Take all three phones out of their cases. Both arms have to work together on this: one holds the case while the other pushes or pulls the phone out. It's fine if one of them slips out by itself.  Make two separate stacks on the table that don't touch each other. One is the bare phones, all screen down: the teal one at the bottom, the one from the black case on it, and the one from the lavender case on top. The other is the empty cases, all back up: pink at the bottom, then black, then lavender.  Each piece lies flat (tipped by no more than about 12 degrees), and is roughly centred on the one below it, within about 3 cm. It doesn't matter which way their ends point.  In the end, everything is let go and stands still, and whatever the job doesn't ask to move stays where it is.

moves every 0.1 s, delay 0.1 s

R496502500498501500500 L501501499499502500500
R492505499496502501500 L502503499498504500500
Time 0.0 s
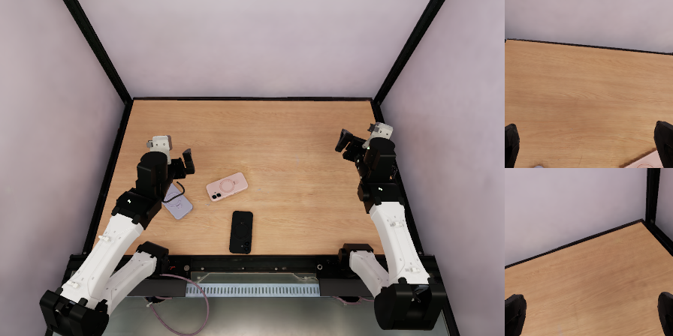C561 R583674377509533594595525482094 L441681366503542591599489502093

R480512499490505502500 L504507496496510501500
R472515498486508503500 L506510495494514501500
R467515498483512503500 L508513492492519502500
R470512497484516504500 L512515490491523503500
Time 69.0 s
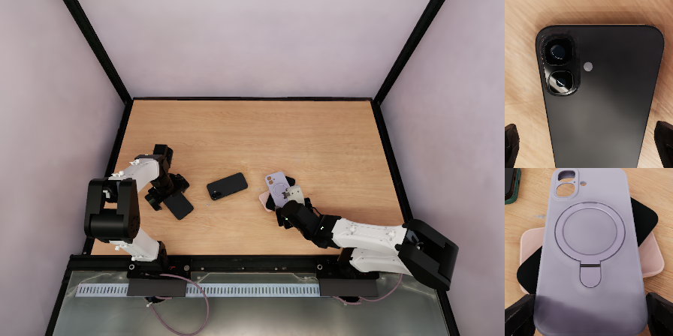C561 R532731343476568570594498534076 L427740351498600498572503569094

R504507501503501501490 L503506499
R503507502503501502490 L503506500
R504504502503501501490 L503505499
R504502501503501501490 L503503499
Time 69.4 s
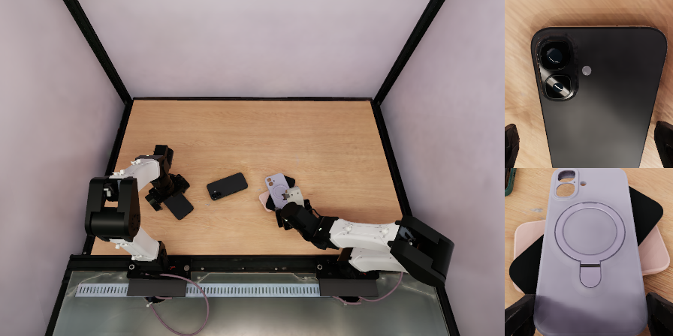C561 R532734343476568570594498534076 L427741351498600498572503569094

R504499501503501501490 L503502499
R505500501 L503502499
R506500500 L503502498
R506501500 L503502498
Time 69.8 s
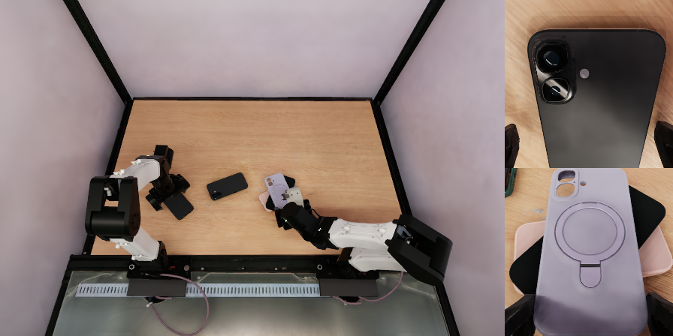C561 R532734343475567570594499534076 L428741351498600499572502569094

R505500500 L502501499
R504499501
R503498501
R502498501
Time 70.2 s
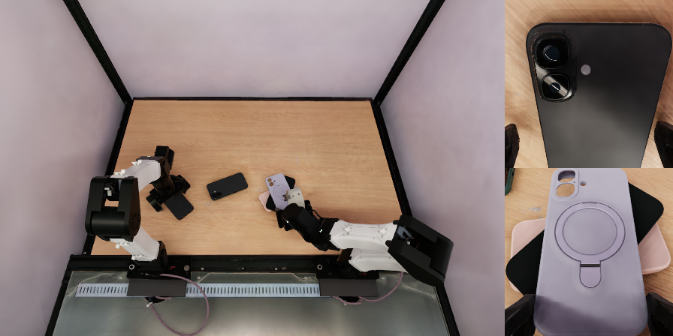C561 R533734343475566571594499534076 L428742351499600498572502570094

R501499501
hold
hold
hold
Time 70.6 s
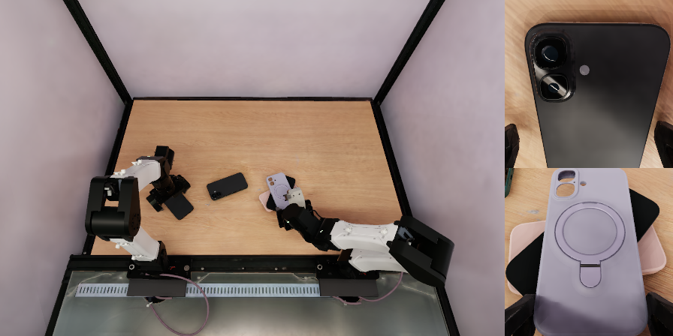C561 R533734343476565572594499533076 L428742351499600498572502570094

hold
R500501500499500500518 L503500500500500500460
R500501500499500500518 L505501500500500500460
R500496500499500500518 L505501500500500500460
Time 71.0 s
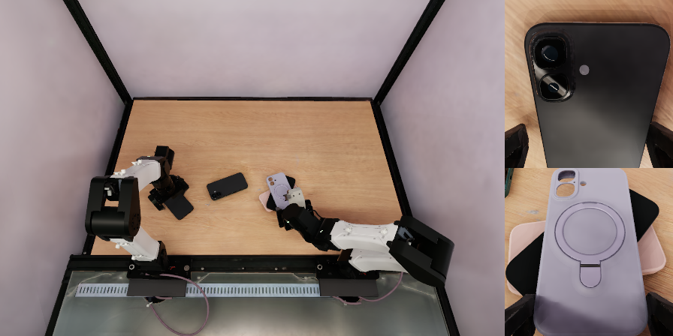C561 R533734343476565572594498533084 L428742351499600499572502570076

R500491500 L503501500500500500460
R500480500 L501501500500499500460
R499470500 L501501499500500500460
R509467501 L500495499
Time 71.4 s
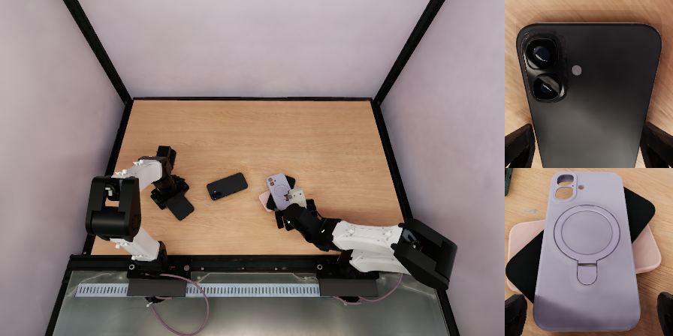C561 R534732343476565572594498533093 L429742351499600499572502569072

R522471500 L500490499
R538486497498500497500 L501480500
R544497494496498496500 L501469500
R543509490494495495500 L501461501
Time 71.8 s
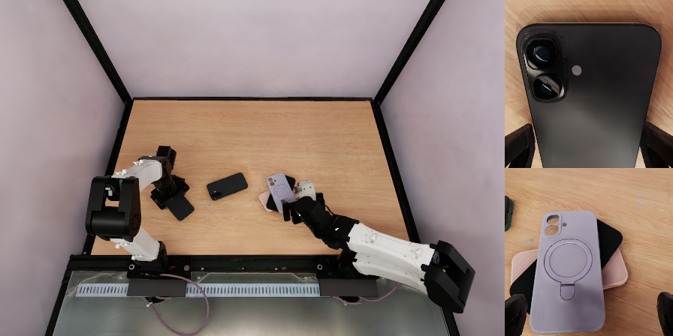C561 R541720346476560576596501529093 L429741350499600497572503569072

R544518487492494494500 L506460505502507500490
R541519485491492495500 L512465505502513499490
R526517485491490496500 L512475502501513499490
R514516485492488497500 L514482502501518499490
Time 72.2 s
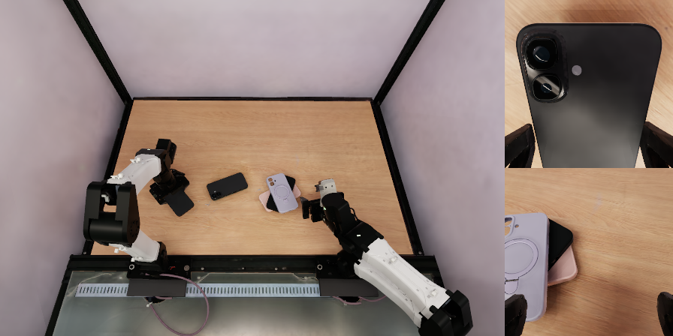C561 R558719346482559579597500522093 L432733352499600498575502566072

R503516485492487498500 L516486505502522499490
R497513487493488500500 L520486508503526499490
R496509490495491501500 L522487512503529498490
R491507491495491501500 L522489512503529498490
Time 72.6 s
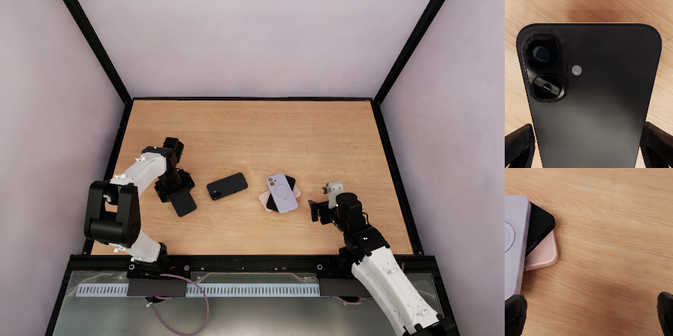C561 R563722345481563576596497526093 L437731352499600498586501550072

R491506492496493502500 L522491511502530498490
R492505494497495502500 L523493510501530498490
R493504494497496502500 L523493511501530498490
R494503496498496502500 L524492512501530497490
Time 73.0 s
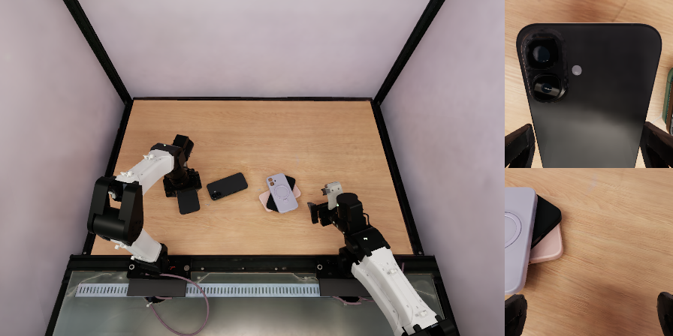C561 R562722344478564574595498530093 L443730354501600499597500526072

R496503497498497501500 L524492511501530497490
R497502498 L524492510501531497490
L524492510501531497490
L524492510501531497490
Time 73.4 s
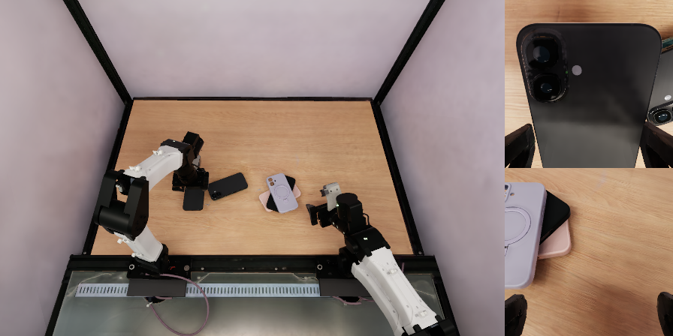C561 R560723343475565572594499534093 L450730356502600499600498499072

L524492510501530497490
L524492510500530497490
L524492509500531497490
L524492509500531497490
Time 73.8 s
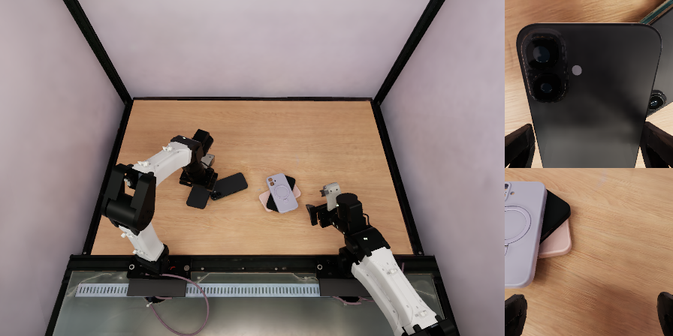C561 R560723342475565572594499534093 L457730358504600498596496473072

L524492508500531497490
L525492507499531497490
L525492508499531497490
L525492507499531497490
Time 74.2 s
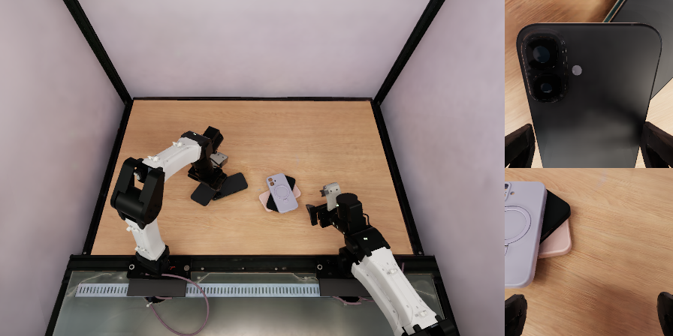C561 R560723342475565572594499534093 L464730361504600496585494448072

L524492507499531497490
L524492506499531498490
L524492506498531498490
L523493505498530498490
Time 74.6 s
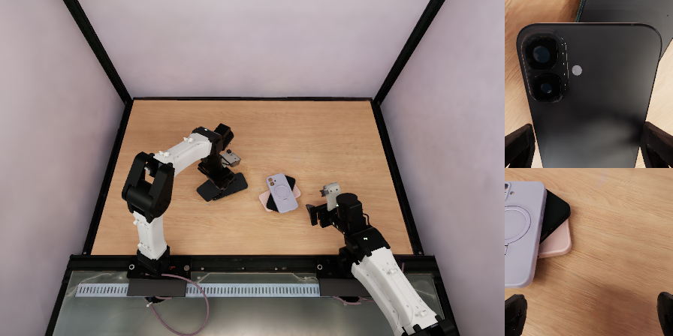C561 R560723342475565572594499534093 L471730363504600494568493427072

L521493504498529498490
L515500502498522498490
L509505500498516498490
L505508499498511498490
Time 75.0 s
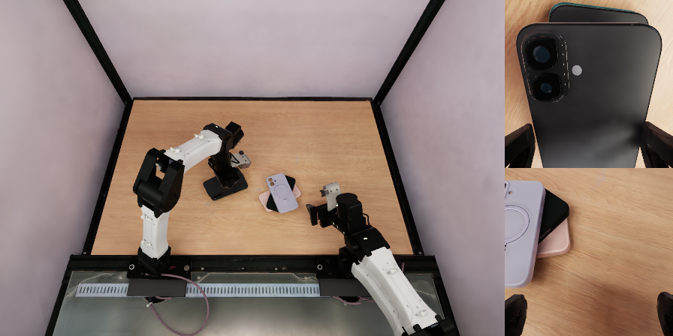C561 R560723342475565572594499533093 L477731365503600492549492413072

L504506501499507498490
L504506501500505498490
L503507500500504498490
L503508499499503498490
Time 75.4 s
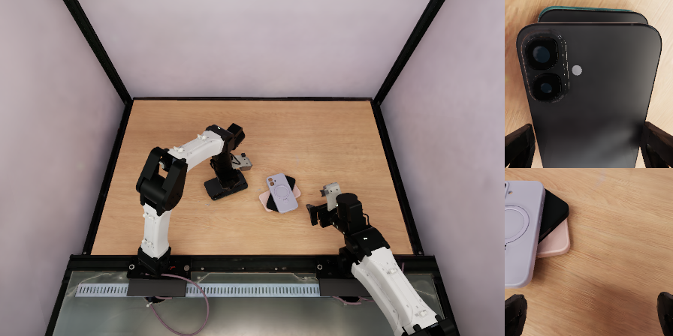C561 R561723342475565572594499533093 L477733365502600491544491411072

L502509499499503498490
L503509500499503498490
L503508499499503498490
L503505499499503498490
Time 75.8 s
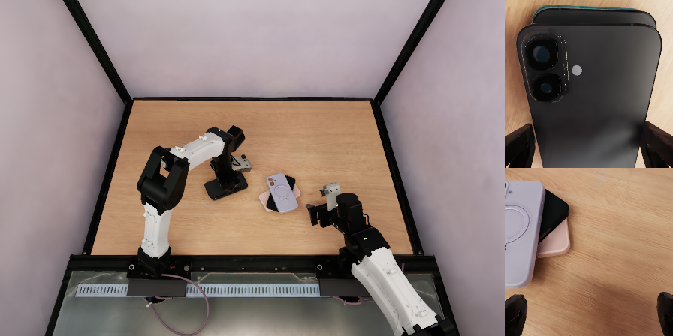C561 R561723342475565572594499533093 L477736365502600491544491411072

L503503499500503498490
L502501499
L502501498
L502501498
L502501498
L501501497
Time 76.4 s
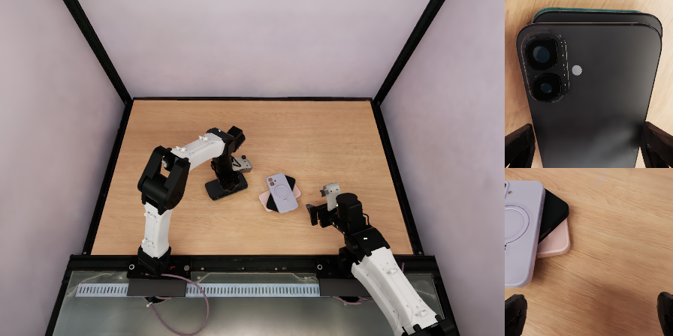C561 R561723342475565572594499533093 L478737365502600491543491410072

L501501497
L501501497
L501501498
L500501498
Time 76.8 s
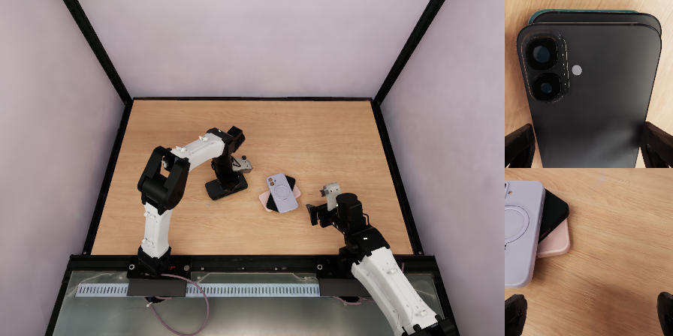C561 R561723342475565572594499533093 L478737365503600491541491409072

L500501498
L500501498
L500501498499499500524
L500501498499499500524
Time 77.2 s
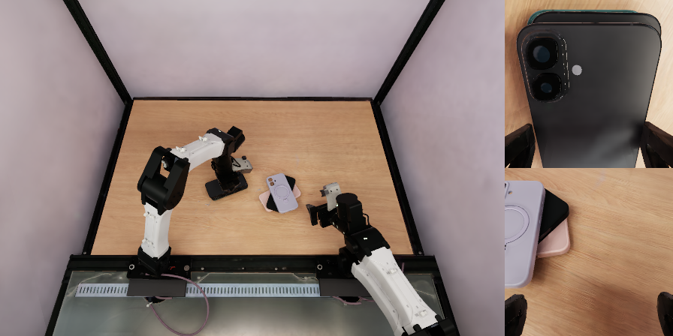C561 R561723342475565572594499533093 L478737365503600491541491409072

L500501498499499500523
L500498502
L500497504
L500497504
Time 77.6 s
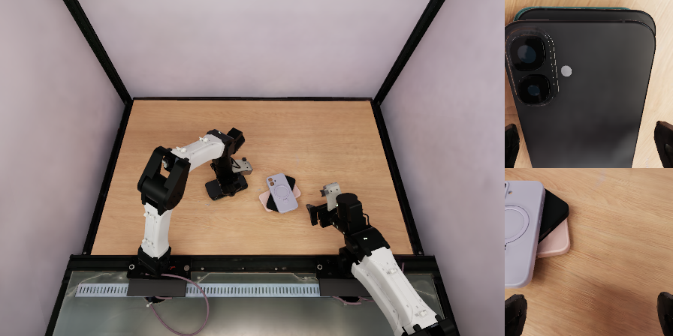C561 R561723342475565572594499533093 L478738364504599489541489409093

L500497504
L500492504
L500487504
L500478503
L498470501
L489468491
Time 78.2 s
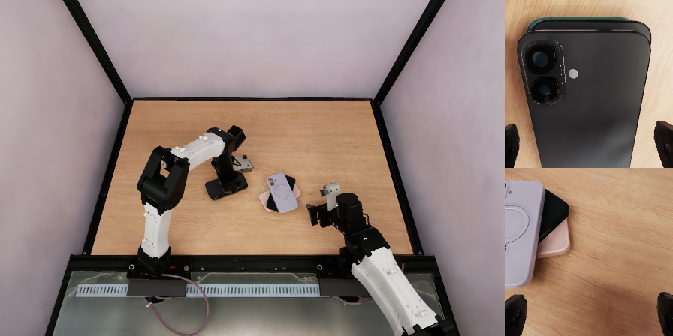C561 R561723342475565572594499533093 L479734365505599490541489409093

L479467482
L469474471
L463480465
L462489466
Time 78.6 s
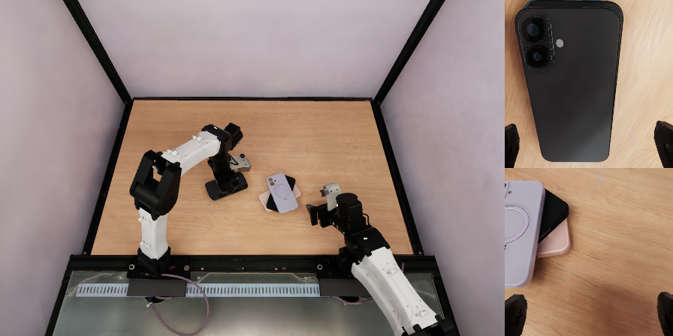C561 R561723342475565572594499533093 L476728360505599490541489409093

L470494478
L476496483
L480497487
L479497486
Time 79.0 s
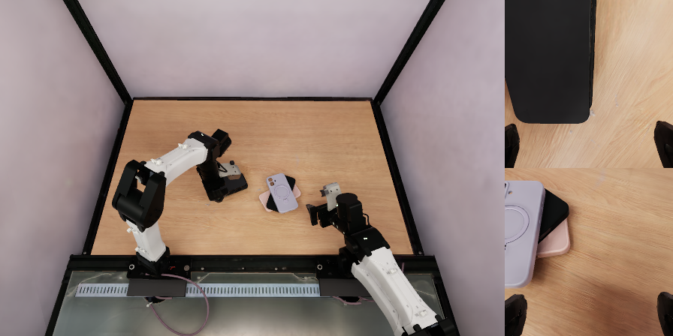C561 R561723342475565572594499533093 L468726352504599488542488410093

L481496489
L484496493
L486497494
L489498496
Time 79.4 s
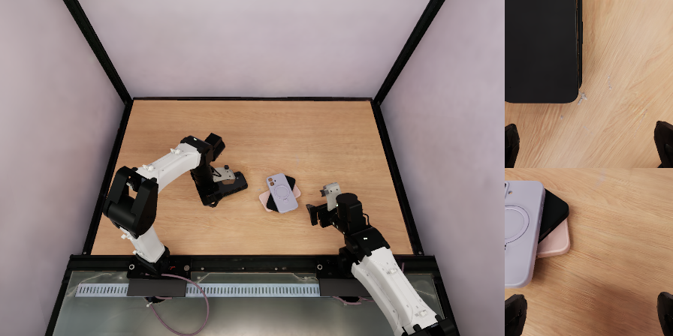C561 R561723342475565572594499533093 L463726348504599488542488410093

L489498497
L489498497
L488498495
L488498495
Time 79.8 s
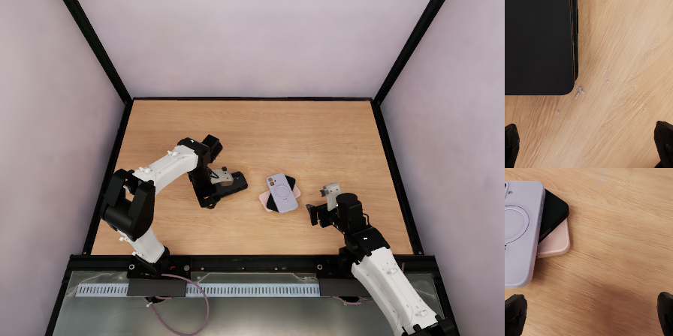C561 R561723343475565572594499533093 L462726346504599488541487410094

L490498497
L492498499
L493499501
L493499501
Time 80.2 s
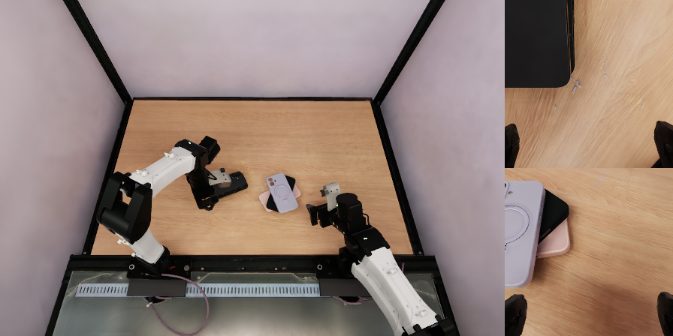C561 R560723343475565572594499533093 L461725345504599488541488410094

L493499501
L493499501
L494498501
L497499501
hold
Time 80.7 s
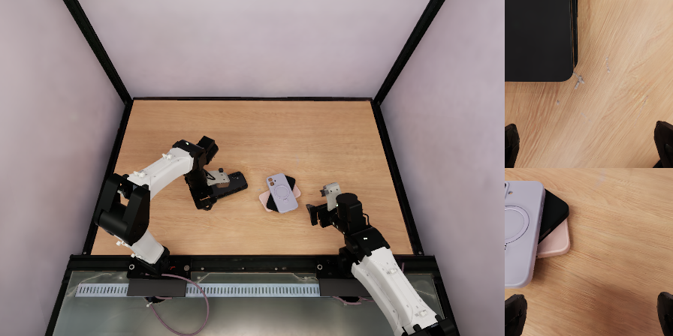C561 R560723343475565572594499533093 L459725345504599490541489409094

hold
hold
hold
hold
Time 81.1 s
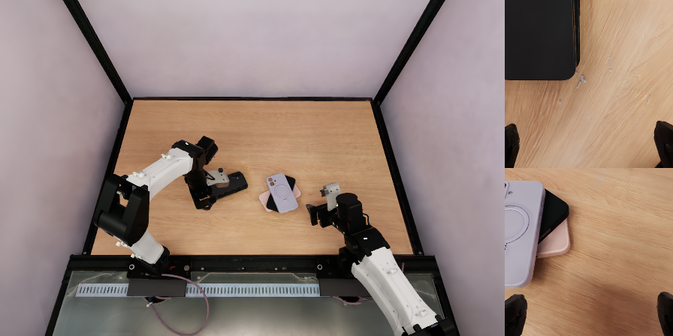C561 R560723343475565572594499533093 L459725345504600491541490409094

hold
hold
hold
hold
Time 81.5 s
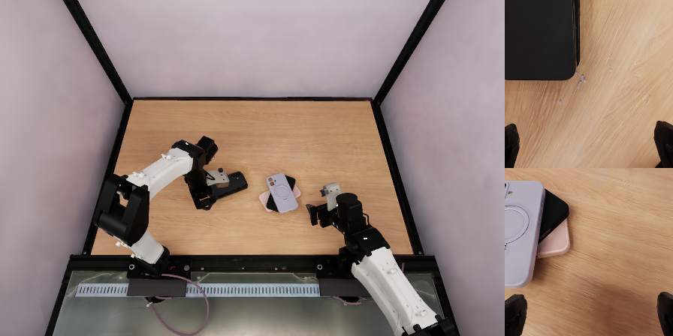C561 R560723343475565572594499533093 L459725345504600491541490409094

hold
hold
hold
hold
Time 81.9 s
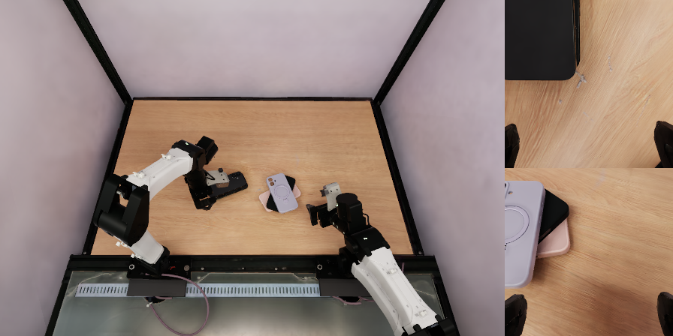C561 R560723343475565572594499533093 L459725345504600491541490409094

hold
hold
hold
hold
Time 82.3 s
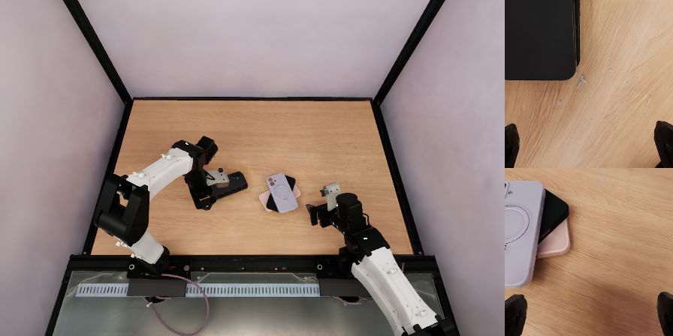C561 R560723343475565572594499533093 L459725345504600491541490409094

done
